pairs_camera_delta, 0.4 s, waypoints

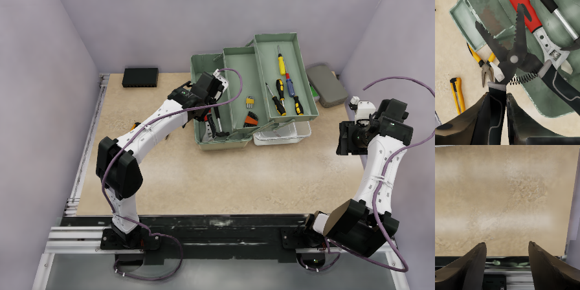R 419 15 856, -1 0 100, 100 -1 1, 46. L -81 -124 942, -4 -22 97, 80 57 16, 19. Camera 972, 0 -48 -88

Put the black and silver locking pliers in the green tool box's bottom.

R: position x=+0 y=+0 z=+0 grip=+1 | L: position x=+32 y=-37 z=-18 rotation rx=+10.8 ry=-1.7 rz=-8.4 grip=-19
